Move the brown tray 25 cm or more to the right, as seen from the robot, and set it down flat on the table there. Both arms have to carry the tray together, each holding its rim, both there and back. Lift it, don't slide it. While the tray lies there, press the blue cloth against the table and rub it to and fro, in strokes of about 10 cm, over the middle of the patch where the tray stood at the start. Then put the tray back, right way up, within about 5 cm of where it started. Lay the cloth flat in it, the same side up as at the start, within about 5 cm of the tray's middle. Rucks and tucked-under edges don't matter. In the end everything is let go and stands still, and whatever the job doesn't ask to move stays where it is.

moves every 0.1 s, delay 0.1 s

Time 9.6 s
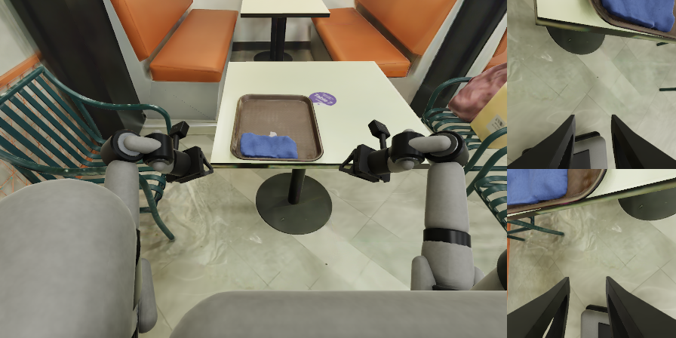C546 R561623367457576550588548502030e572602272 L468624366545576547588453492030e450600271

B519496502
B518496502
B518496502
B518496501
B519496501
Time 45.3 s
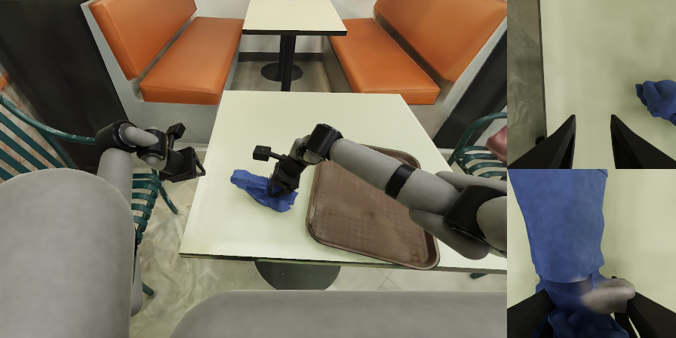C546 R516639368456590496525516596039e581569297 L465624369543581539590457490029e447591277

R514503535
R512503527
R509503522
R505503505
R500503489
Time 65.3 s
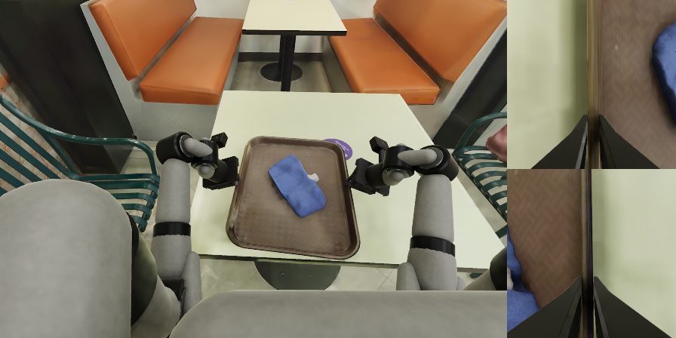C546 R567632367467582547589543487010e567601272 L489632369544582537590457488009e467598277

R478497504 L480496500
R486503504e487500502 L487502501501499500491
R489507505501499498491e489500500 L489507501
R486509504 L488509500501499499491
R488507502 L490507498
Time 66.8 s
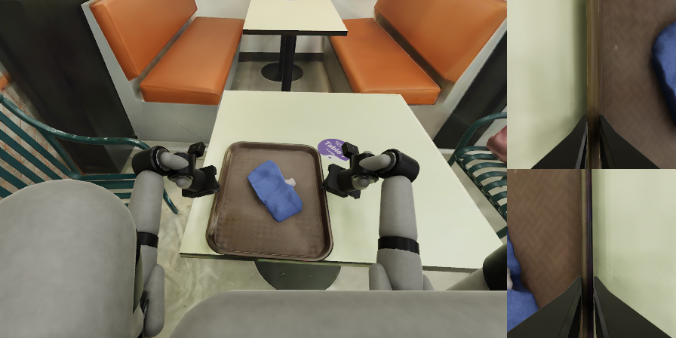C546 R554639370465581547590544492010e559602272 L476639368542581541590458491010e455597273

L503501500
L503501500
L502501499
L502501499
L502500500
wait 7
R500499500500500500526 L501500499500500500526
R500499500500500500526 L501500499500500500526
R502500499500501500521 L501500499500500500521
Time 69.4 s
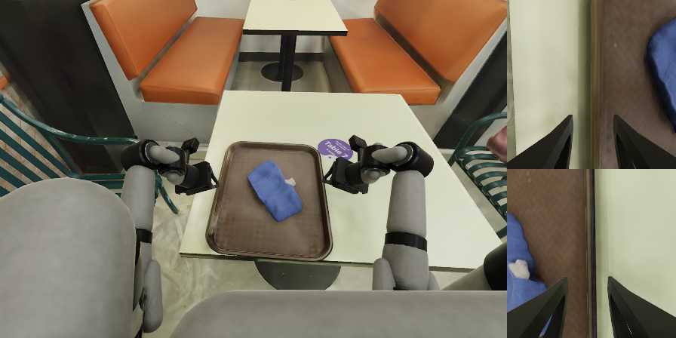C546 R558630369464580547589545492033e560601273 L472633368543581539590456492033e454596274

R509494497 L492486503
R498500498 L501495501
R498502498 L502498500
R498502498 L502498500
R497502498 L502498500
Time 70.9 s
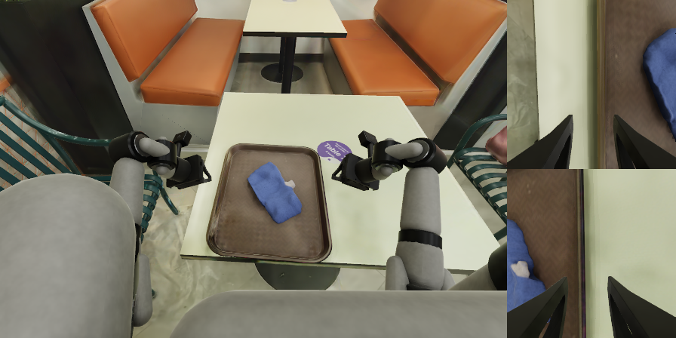C547 R557635366466581548590543491033e560606271 L463636367542581540590458490033e445600273

hold
hold
hold
hold
hold
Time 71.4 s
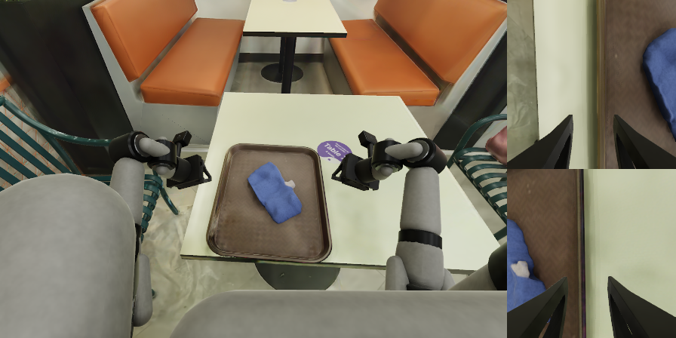C547 R557635366466581548590543491033e560606271 L463636367542581540590458490033e445600273

done
